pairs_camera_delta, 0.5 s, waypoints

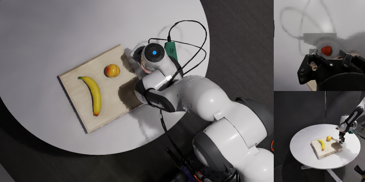R 59 -89 1466, 1 11 99, 11 99 -11, 84. Camera 1480, 0 -11 -99

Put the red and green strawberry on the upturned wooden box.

position x=-2 y=-1 z=+13 rotation rx=+0.4 ry=-0.3 rz=+0.5
